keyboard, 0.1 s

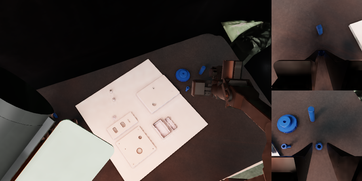R 302 729 347, 2 85 52, 100 0 -5, 32. L -307 758 184, -14 85 50, 96 0 29, 10. Camera 778, 0 91 42, 100 1 0

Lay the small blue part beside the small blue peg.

R> x1 L> f1 x7
